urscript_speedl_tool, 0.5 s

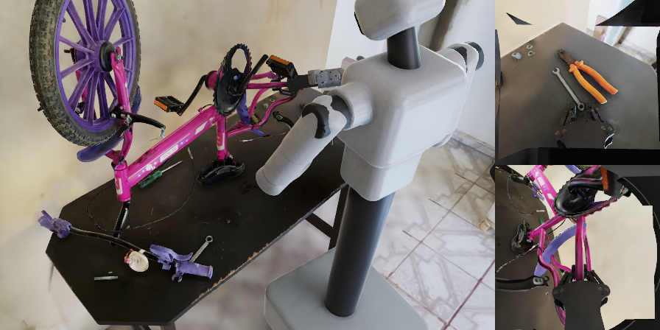R 90 740 1199, -98 18 5, -13 -83 54, 18. L 286 996 1283, 0 69 73, 100 0 1, 27. Camera 1012, 0 67 74, 100 0 0

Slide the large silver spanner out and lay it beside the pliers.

speedl(in_tool([0.000, 0.000, 0.000, 0.00, 0.00, 0.00]), a=5) # right
rq_move(255) # right
speedl(in_tool([0.018, 0.010, -0.036, -0.05, 0.21, 0.05]), a=5) # left
rq_move(145) # left
